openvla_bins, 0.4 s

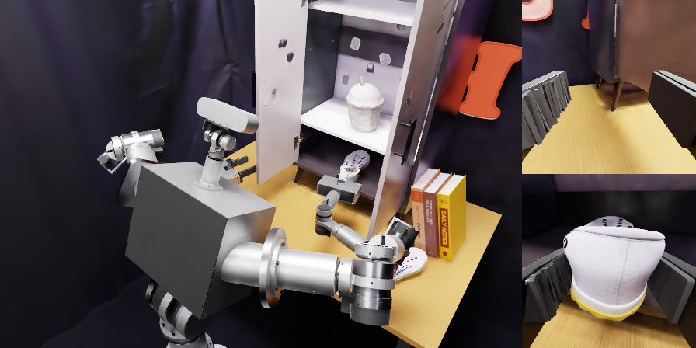R 336 11 1502, 44 -36 82, 89 25 -37, 62. L -47 -39 1594, 87 -34 35, 49 49 -72, 72. Base. Camera 1033, 0 -83 -56

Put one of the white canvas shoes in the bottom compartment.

158 103 168 125 128 130 79 128 128 128 128 128 128 255 128 128 128
